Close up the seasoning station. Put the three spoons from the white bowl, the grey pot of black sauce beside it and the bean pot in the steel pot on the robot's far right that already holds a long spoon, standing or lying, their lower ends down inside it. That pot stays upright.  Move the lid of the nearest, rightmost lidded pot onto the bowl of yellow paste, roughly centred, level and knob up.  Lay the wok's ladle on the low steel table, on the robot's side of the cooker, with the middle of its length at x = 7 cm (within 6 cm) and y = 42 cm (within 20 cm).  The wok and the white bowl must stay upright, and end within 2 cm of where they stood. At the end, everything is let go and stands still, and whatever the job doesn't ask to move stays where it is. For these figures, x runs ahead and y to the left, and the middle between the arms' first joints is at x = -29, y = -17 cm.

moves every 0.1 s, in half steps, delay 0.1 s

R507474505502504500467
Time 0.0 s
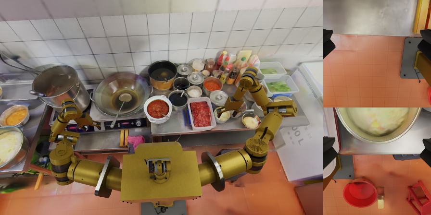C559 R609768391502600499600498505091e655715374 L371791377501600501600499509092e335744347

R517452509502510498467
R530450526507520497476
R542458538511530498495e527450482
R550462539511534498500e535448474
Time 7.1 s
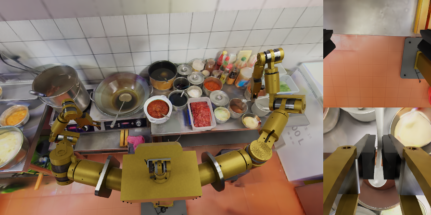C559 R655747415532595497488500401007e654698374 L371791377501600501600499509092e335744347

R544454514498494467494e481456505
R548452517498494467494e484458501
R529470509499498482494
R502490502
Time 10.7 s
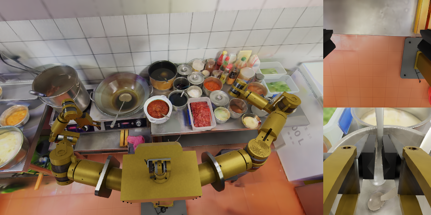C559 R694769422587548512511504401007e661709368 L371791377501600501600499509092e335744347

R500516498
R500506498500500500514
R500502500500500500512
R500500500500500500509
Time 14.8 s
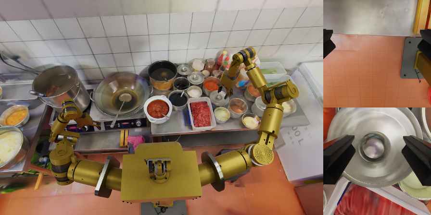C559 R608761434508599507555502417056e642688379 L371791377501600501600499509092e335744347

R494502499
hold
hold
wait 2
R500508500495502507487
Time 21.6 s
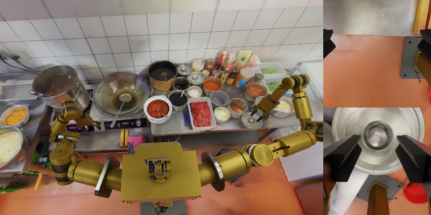C559 R660767390501600501554500416042e684700335 L371791377501600501600499509092e335744347

R477416516510498488500
R486452512507498493500
R492486509
hold
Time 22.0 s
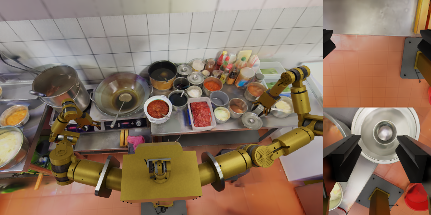C559 R656754392507600506555501416042e681696342 L371791377501600501600499509092e335744347

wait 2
R497500506e497498506
R484496524502498498500e491492519
R466494545502494498500e479484537
R448492564504492499500e466478553
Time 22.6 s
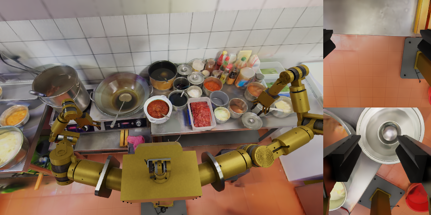C559 R654753395508599507556502417042e679695345 L371791377501600501600499509092e335744347

R430492577504490499500e454474567
R411492588505486497500e439470579
R394494595505484495500e424468584
R376498596505484495500e410468586
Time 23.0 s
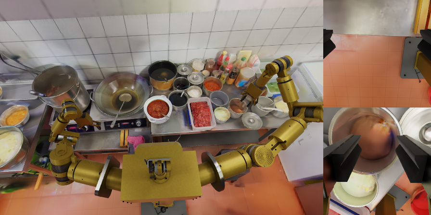C559 R638751413508599512562504422042e669690358 L371791377501600501600499509092e335744347

R360502593507482495500e398470584
R344508588509480495500e385474579
R336512581509480495500e376478572
R330516568507480495500e365482562
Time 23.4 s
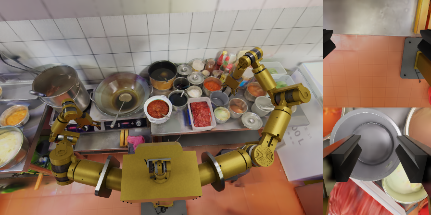C559 R609752433509598519571507430042e647684375 L371791377501600501600499509092e335744347

R326522553509480494500e361486549
R324524540509480494500e362490537
R335524528509482495500e368496524
R343526515509482497500e378500513
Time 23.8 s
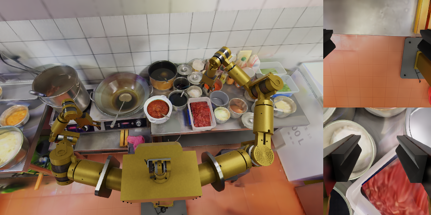C559 R574756444509596527579509440042e620681384 L371791377501600501600499509092e335744347

R359524506509484497500e390502503
R378522499507486497500e403502497
R401518495507488497500e422504494
R428514493504492499500e444504494
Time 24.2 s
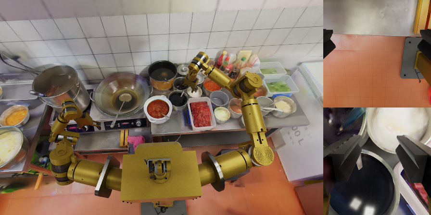C559 R547761446508594534585511449042e599681385 L371791377501600501600499509092e335744347

R457508492e468502496
R483504495e488500498
R496502497
hold
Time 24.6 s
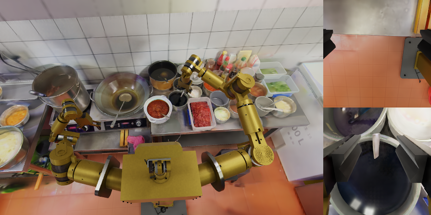C559 R539762445507593535587512451042e592681384 L371791377501600501600499509092e335744347

hold
hold
R494510497502498500479
R489520492502498500479
R490524490500498498487
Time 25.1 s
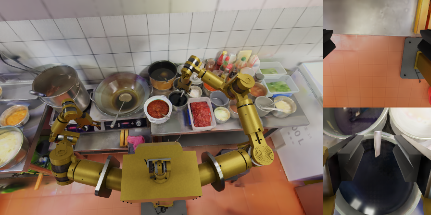C559 R538764445507593536587512452029e592682384 L371791377501600501600499509092e335744347

R490524490
R488524490500496500500
R491526494
R494528497
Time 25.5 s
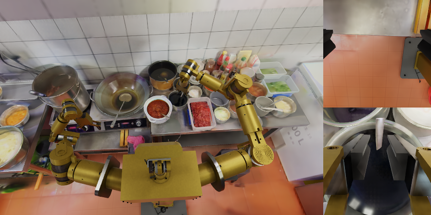C559 R535768443506593536588512454021e592684385 L371791377501600501600499509092e335744347

R494528497
R498528502
R503528507
R503526509
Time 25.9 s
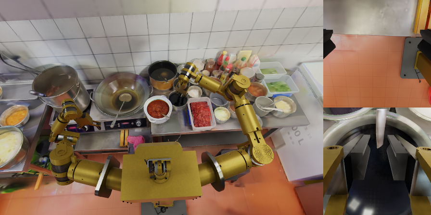C559 R535774443506593536588512454021e591687386 L371791377501600501600499509092e335744347

R501516504500500500479
R502506500500500500479
R502500500500500500489
hold
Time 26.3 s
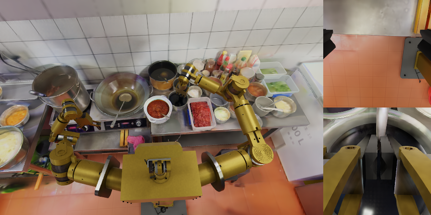C559 R535777444506593536588512454003e591689386 L371791377501600501600499509092e335744347

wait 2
R500472500
R500444500
R498414502
R498398502
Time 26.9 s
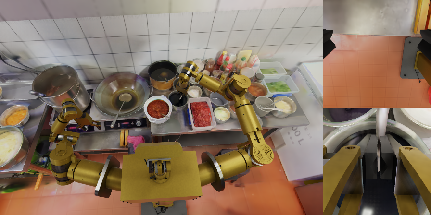C559 R536770444507593536588511454003e591685385 L371791377501600501600499509092e335744347

R506394499
R515398495
R536406490
R551412485
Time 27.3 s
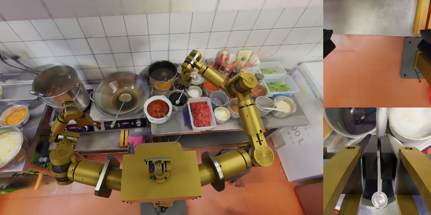C559 R539749442507593536588511454003e591675382 L371791377501600501600499509092e335744347

R534448494
R510482504
hold
hold
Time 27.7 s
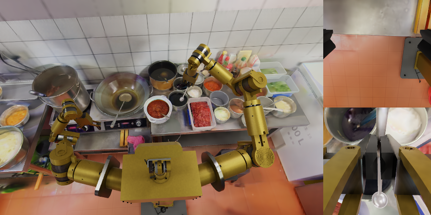C559 R544740441506593537588512454003e598670381 L371791377501600501600499509092e335744347

R536504512501506494498e512502502
R634510546509522481498e546504506
R759512574518544467498e592508508
R862506566520560453498e628512502
R734502531511538471498e584510498
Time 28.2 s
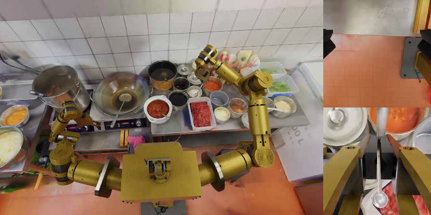C559 R583742452532586540576501436003e609671381 L371791377501600501600499509092e335744347

R756496500512540468498e593514490
R873482466518558446498e632522476
R746490464508538467498e591516481
R718490437506534468498e586518474
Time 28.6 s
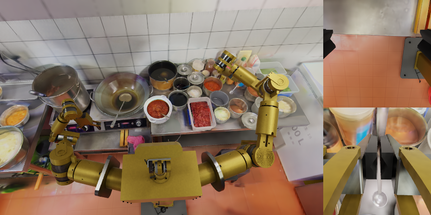C559 R644740451568567531549490413003e632674379 L371791377501600501600499509092e335744347

R771474403508542455498e602524461
R743478390505538460498e597524458
R641488423502524476498e560516470
R553498467499510492498e522508490
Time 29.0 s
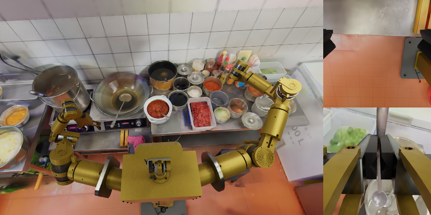C559 R691736433589544513522485404003e649678373 L371791377501600501600499509092e335744347

R509502494
hold
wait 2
R500512500
R500524500
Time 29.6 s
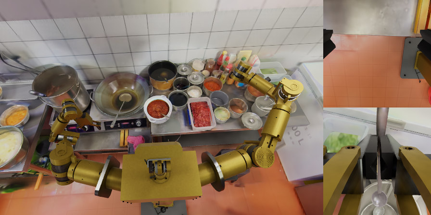C559 R695736431590542512520485403003e651679372 L371791377501600501600499509092e335744347

R500528498
R500528498
R500524500
R500524500
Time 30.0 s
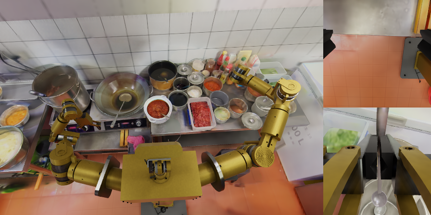C559 R695741431590542511519485403003e651681372 L371791377501600501600499509092e335744347

R500526498
R500528498
R500530500
R500530500
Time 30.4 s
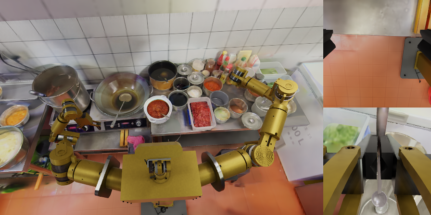C559 R694747431590542512519485403003e651684374 L371791377501600501600499509092e335744347

R500528498
R500526498
R500528500
R500530498
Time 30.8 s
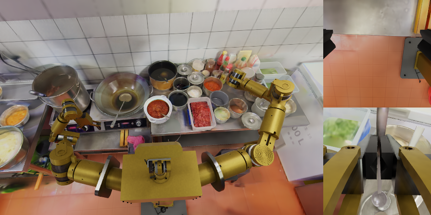C559 R694753431590542511519485403003e650687375 L371791377501600501600499509092e335744347

R500530498
R500528500
R500514500500500500524
R500504498500500500524
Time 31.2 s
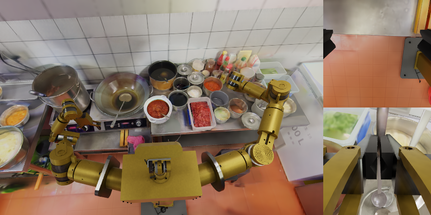C559 R695758431590542511519485403005e650689376 L371791377501600501600499509092e335744347

R500500500500500500518
hold
hold
hold
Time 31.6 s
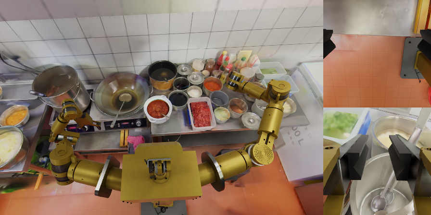C559 R695758431590542511519485403025e650689376 L371791377501600501600499509092e335744347

hold
R482476499
R464450496
R449432499500498512521
